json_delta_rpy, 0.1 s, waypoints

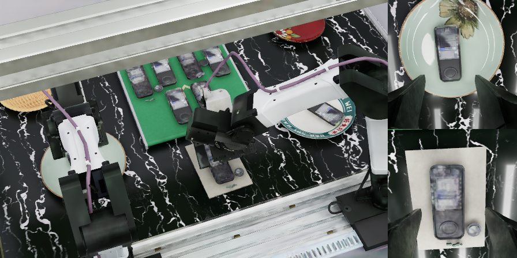R 215 3 46, 57 -2 -82, 0 -100 3, 78. L 291 308 119, 57 1 -82, 1 -100 0, 64. Camera -522 323 1198, 57 -20 -80, -33 -94 0

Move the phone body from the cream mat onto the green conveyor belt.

{"right": {"position": {"x": 0.0, "y": 5.3, "z": -16.4}, "rotation": {"roll": 1.0, "pitch": -0.2, "yaw": -0.1}, "grip": 0.90}, "left": {"position": {"x": -0.5, "y": -0.1, "z": -0.7}, "rotation": {"roll": 0.3, "pitch": 0.8, "yaw": 0.0}}}
